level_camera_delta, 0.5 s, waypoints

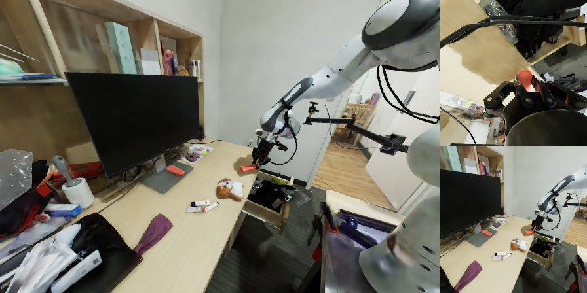R 222 466 689, -32 94 -11, 34 1 -94, 36. Camera 520, 2 45 89, 100 -4 0

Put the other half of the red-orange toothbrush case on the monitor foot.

R309486449499549500464
